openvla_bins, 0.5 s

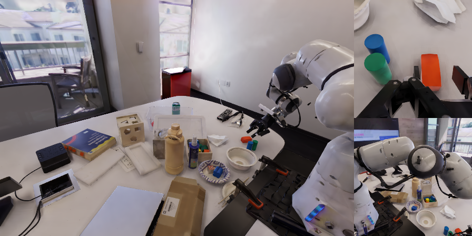R 470 102 1101, -76 63 16, -18 -45 88, 50. Camera 655, 2 -88 -47

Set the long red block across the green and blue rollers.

117 142 132 136 127 133 146
